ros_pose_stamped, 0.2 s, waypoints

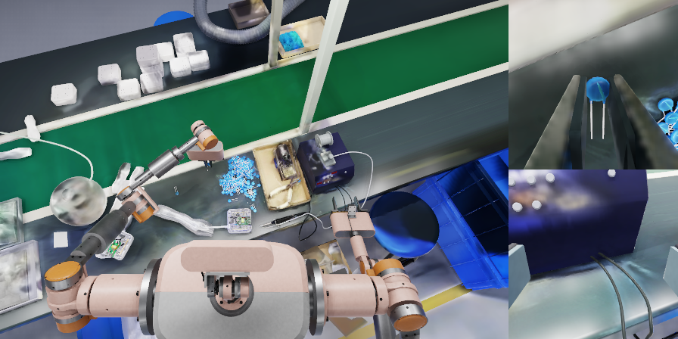R 372 -408 99, 94 2 -35, 2 -100 0, 78. L 553 146 56, 0 -1 -100, -1 -100 1, 11. Camera -49 -40 1269, 43 -1 -90, 0 -100 1
right_pose: {position: {x: 0.3719, y: -0.4083, z: 0.0994}, orientation: {x: -0.822, y: -0.008, z: -0.570, w: 0.004}}
right_gripper: {position: 0.0780}
left_pose: {position: {x: 0.5531, y: 0.1458, z: 0.0556}, orientation: {x: 1.000, y: -0.004, z: 0.002, w: 0.003}}
left_gripper: {position: 0.0115}

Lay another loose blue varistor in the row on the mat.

right_pose: {position: {x: 0.3720, y: -0.4083, z: 0.0995}, orientation: {x: -0.822, y: -0.008, z: -0.570, w: 0.004}}
left_pose: {position: {x: 0.5288, y: 0.1772, z: 0.0576}, orientation: {x: 0.999, y: 0.040, z: 0.001, w: 0.003}}
left_gripper: {position: 0.0066}
